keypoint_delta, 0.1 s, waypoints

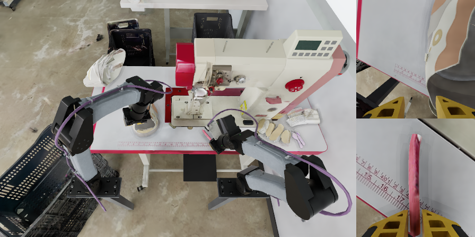R 187 831 355, -23 91 35, 80 -3 60, 10. L -180 743 409, -33 94 2, 89 30 35, 30. Camera 862, 2 86 50, 100 -2 0

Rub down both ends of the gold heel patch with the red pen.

R503516497501499500485501489 L491478490513498526502502525
